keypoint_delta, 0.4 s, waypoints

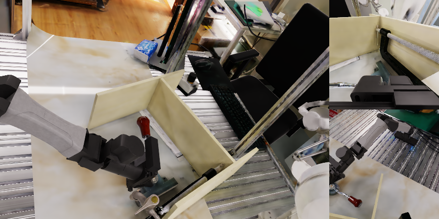R 216 733 411, 90 43 10, 11 0 -99, 0. Camera 765, 25 68 69, 94 -34 0

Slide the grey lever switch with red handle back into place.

R470489507495506518499506478
